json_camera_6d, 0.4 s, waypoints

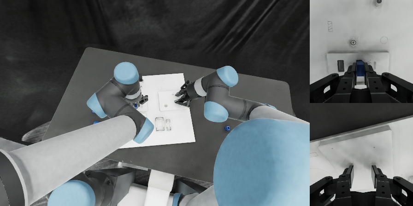R 117 -25 783, -49 24 84, -18 91 -37, 30. L -94 8 767, 0 37 93, 100 -8 3, 11. Camera 758, 0 -37 -93
{"right": {"position": [0.117, -0.025, 0.783], "rotation": [0.854, 0.328, 0.405, -0.177, 0.914, -0.366], "gripper": 0.030}, "left": {"position": [-0.094, 0.008, 0.767], "rotation": [-0.083, -0.926, 0.368, 0.997, -0.076, 0.035], "gripper": 0.011}}

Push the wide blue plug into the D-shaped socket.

{"right": {"position": [0.117, -0.025, 0.783], "rotation": [0.854, 0.327, 0.405, -0.176, 0.913, -0.368], "gripper": 0.030}, "left": {"position": [-0.094, 0.010, 0.771], "rotation": [-0.084, -0.926, 0.368, 0.996, -0.076, 0.035], "gripper": 0.000}}
